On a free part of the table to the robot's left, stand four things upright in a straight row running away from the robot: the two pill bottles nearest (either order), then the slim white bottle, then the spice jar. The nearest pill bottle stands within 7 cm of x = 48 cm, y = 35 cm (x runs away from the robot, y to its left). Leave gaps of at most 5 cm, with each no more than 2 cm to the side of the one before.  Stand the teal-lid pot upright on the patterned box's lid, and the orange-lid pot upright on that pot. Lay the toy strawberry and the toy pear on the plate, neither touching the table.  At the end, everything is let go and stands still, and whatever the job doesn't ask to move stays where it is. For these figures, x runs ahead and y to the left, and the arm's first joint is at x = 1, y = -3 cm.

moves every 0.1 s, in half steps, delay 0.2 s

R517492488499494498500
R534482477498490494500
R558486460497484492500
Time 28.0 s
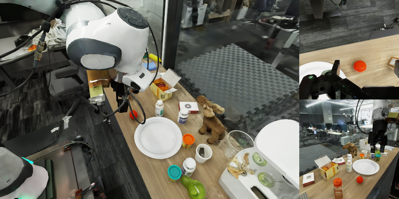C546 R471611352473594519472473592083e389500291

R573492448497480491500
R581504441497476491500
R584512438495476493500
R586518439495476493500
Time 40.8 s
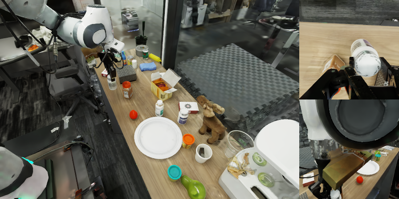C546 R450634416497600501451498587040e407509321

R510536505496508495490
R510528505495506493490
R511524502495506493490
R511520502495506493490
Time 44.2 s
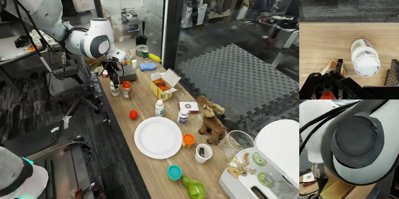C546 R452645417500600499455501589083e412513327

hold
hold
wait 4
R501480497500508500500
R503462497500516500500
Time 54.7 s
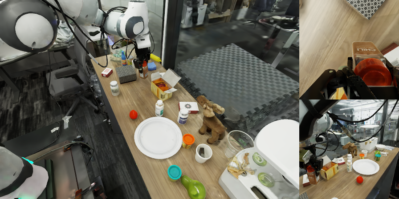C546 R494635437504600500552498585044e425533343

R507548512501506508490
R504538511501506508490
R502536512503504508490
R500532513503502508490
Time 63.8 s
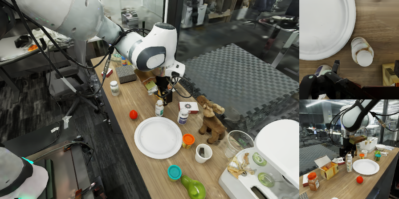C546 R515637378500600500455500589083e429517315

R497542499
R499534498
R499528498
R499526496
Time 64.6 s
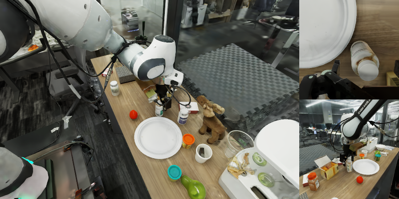C546 R515647378499600501454499589083e432520317

R500516494
R500512494
R500506494
R500504494
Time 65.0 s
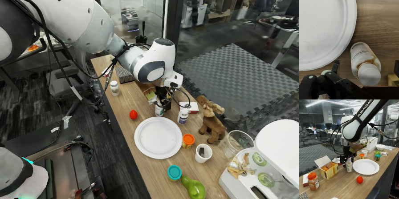C546 R515649378499600501454499589083e433521318

R500502494
R500502494
R499502496
hold
hold
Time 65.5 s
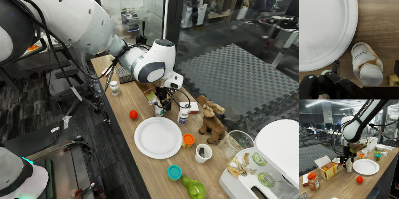C546 R515650378499600501454499589083e433521318

hold
hold
hold
hold
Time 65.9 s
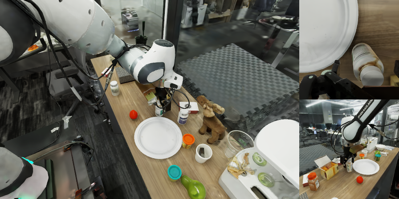C546 R515650378500600500455500589083e433521318

hold
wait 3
R499498498500500500460
R499498498500500500460
R499498498500500500460
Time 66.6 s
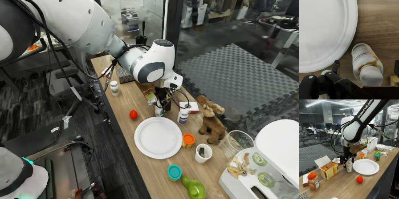C546 R515650378500600500455500589080e433521318

R499498498500500500460
R499498498500500500460
R499498498500500500460
R500498500500500500460
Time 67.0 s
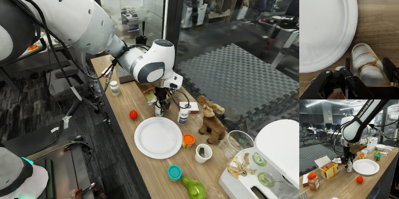C546 R515650378500600500455500589043e433521318

R500498500500500500460
R500498500500500500460
hold
hold
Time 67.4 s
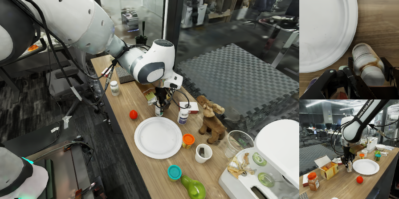C546 R515650378500600500455500589043e433521318

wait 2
R495478510500496500490
R493456522500494500490
R479446542500488500490
R464444560499482503490
R449454572497478503490
R445466577498476505490
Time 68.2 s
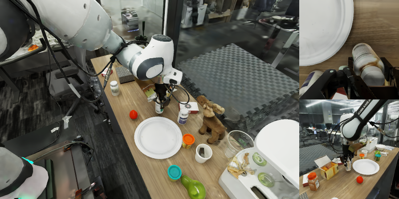C546 R514644382502600501452500588043e431520319

R448476579498476505490
R450482578496476506490
R454484578496474506490
R455486580497474503490
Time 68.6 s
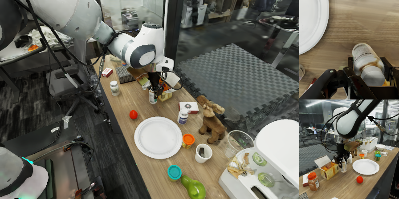C546 R505640394502600501443500582043e427518321

R455488582498474505490
R453494583498474505490
R455498582496474506490
R457504586496472506490
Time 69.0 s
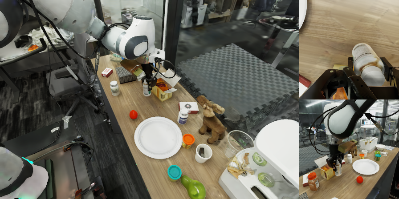C546 R496637405502600501435500576043e425518324

R457510588498472505490
R458514590498472505490
R460524589498472505490
R465530585496474506490
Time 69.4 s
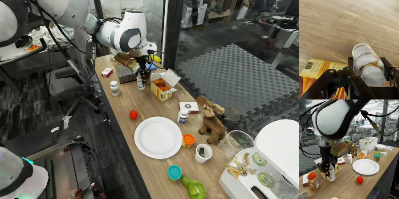C546 R488636417503600501427501568043e424519328

R479528565496478506490
R488538553496482506490
R494542543496482506490
R496544536498484505490
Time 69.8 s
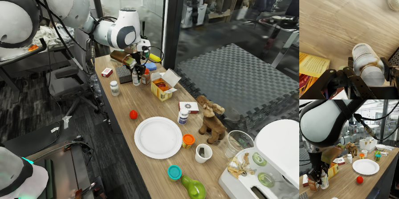C546 R482638426503600501421501561043e424523332

R497542533498486505490
R500532530498488505490
R503530526499490504490
R506528521499492504490
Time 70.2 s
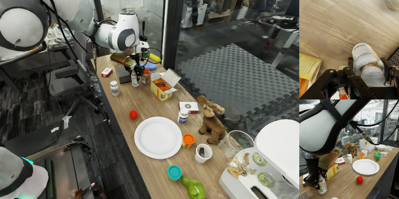C546 R480643429502600500418502558043e425525335

R507530519499492504490
R507530519501494504490
R507532519501494504490
R509532518501494504490
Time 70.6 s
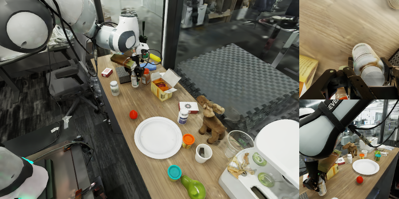C546 R480645429501600499418502557043e426527336

R509526520501494504490
R509520520503494501490
R511516519503494501490
R509514518503494501490
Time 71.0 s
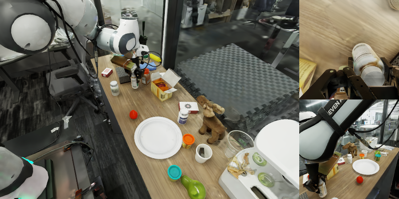C546 R480648429501600499418501557043e427528337

R509514518501494502490
R509514518501494504490
R508514516
R504510511
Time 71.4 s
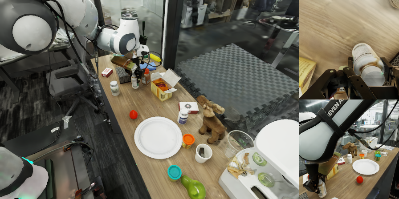C546 R480648430501600499417501556043e427529337

R500506506
hold
R496496499
R494496496
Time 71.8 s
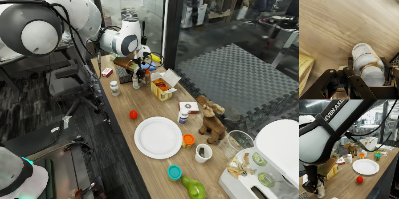C546 R482650432501600500416501554043e428531339

R492496496
R494496496
R494496496
R497496497
R499498496
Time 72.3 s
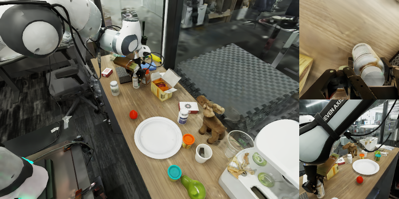C546 R481650432500600500416500555043e428531339

R499498496
R501498496
R501498496499500498540
R501498496499500498540
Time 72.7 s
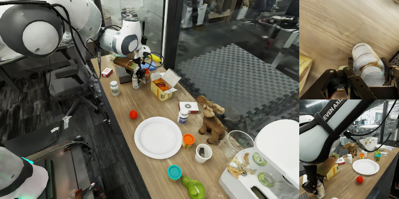C546 R481650432499600500416500555043e428531339

R501498496499500498540
R501498496499500498533
R501498496499500498524
R499498496499500498515
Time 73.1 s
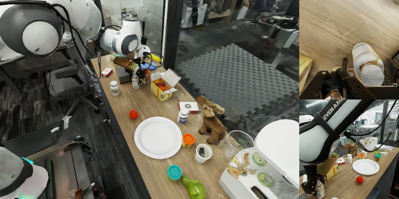C546 R481650432499600500416500555068e428531339

R499500496500500500506
R499500496
R499502496
R499502496
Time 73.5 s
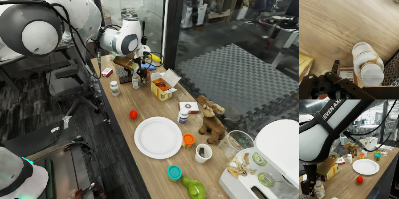C546 R481649432499600500416500555083e428531339

R499502496
hold
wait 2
R502474499
R500448500
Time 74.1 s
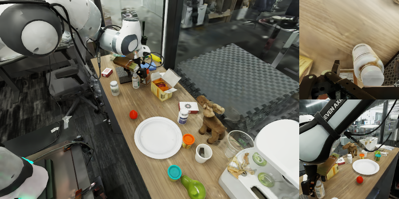C546 R481650432499600500416500555083e428530338

R504426494501506497500
R509412488501510497500
R521418471501516497500
R533432456502524499500
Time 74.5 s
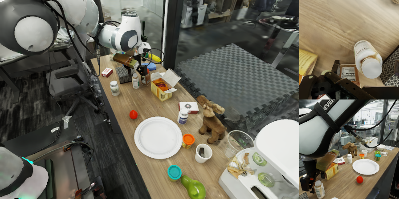C546 R483641431501600500417501555083e426527336

R543450444504528499500
R550464437504530499500
R553474434503530497500
R553478436505530496500
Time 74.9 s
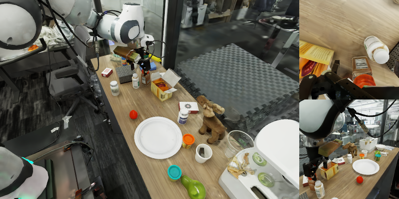C546 R490631424503600501422502563083e424522331

R553482440505530496500
R554484444507530495500
R557486447508530493500
R560488448510530492500
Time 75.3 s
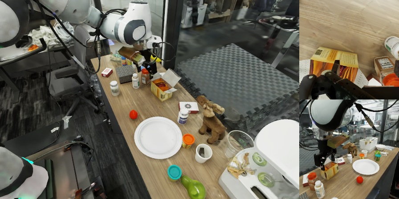C546 R499628412505600500431503572083e424519326

R560490448510530492500
R560490448509530495500
R560490448509530495500
R563492450510530492500
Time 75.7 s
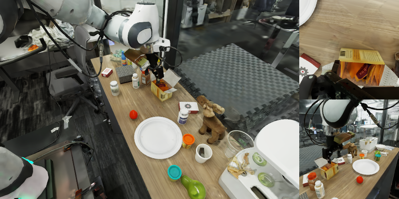C546 R508626402508600501441504580083e424517322

R563494451510528492500
R563496451510528492500
R563498451508528493500
R565498451508530493500
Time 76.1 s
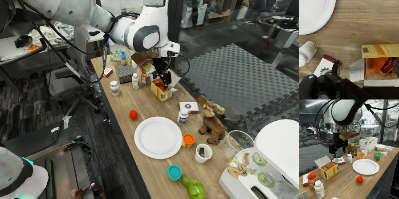C546 R518625391510599501451504587083e425516319

R566502453508530493500
R566504453510528492500
R566510455510528492500
R568518454510528492500
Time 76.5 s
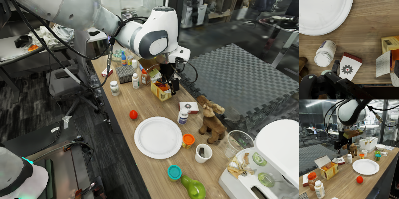C546 R527624381513599501463504593083e426516317

R569528456507528491500
R567536463507528491500
R553536483506522494500
R545542494506518494500
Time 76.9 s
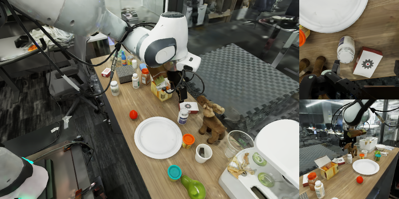C546 R536625370516599501474503597083e428516315

R539544503506516494500
R538544505506516494500
R536542504507516495500
R531534508507512495500
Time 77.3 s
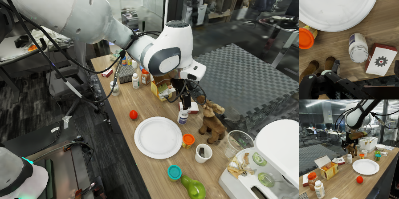C546 R539630366518598501481503598083e431518315

R528530513507510495500
R525528516505508496500
R521530518505508496500
R521532518505506496500
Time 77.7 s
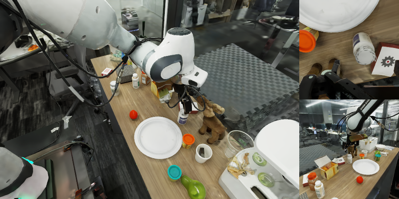C546 R541633364518598501485502599083e432520315

R521532518504506494500
R521532518504506494500
R519526518505506496500
R518520519503506497500
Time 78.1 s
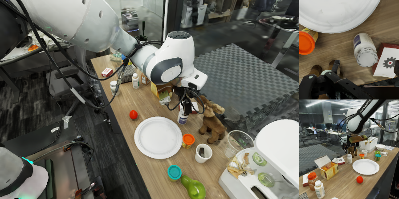C546 R542636364519598501486501599083e433520316

R518514519503504497500
R518512519505504496500
R518512519505504496500
R518512519505504496500
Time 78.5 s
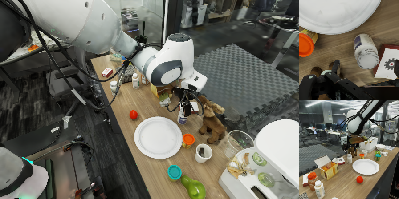C546 R542637364518598501486501599083e434521316

R515512518
R514508514
R511504513
R508500510
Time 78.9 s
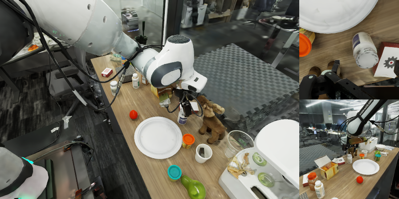C546 R543639365520598503488500599083e435522317

R505498507
hold
hold
R497498497
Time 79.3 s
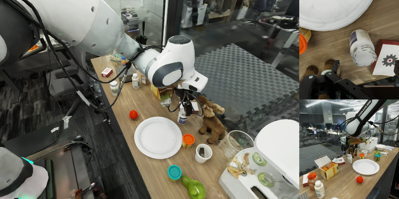C546 R544639367521598503488499599083e436523317

R497500497
R497500497
R497500497
R497500497
R497500497
R497500497
R497500497
R496520495
R498538494
R498550494
R501542496
R504538499
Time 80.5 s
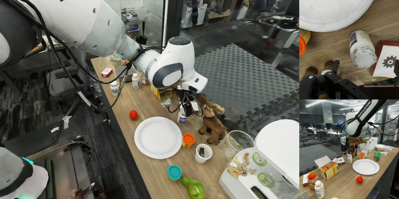C546 R543642366519598502488500599083e437524318

R506530500
R507526502
R507524502
R507522502
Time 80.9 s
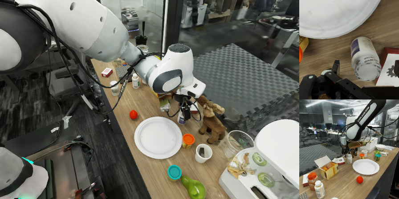C546 R543647366518598502488500599083e438526319

R507522502
R509522501
R509520501
R509514501
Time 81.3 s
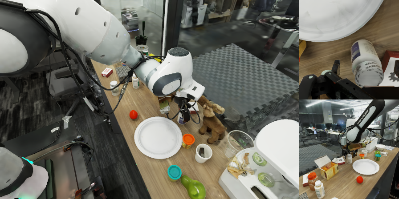C546 R543650366518598502488500599083e439527319

R509508501
R509502501
R507500502
R507500502
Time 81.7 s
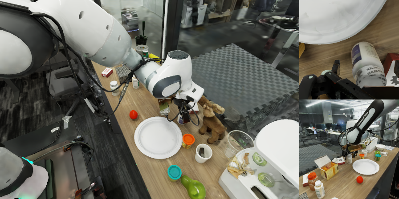C546 R543652366519598502488500599083e440528320

R503502501
hold
hold
hold
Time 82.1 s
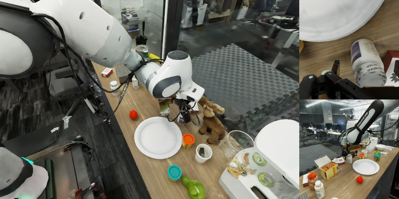C546 R544652366520598503488500599083e440528320

hold
hold
R497500499498500501460
R497500499498500501460
R497500499498500501460
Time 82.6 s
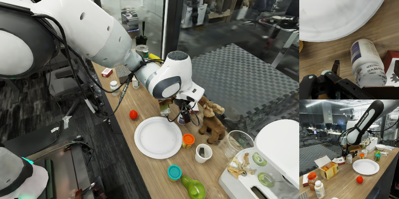C546 R544652366520598503488500599080e440529320

R497500499498500501460
R497500499498500501460
R497500499498500501460
R497500499498500501460
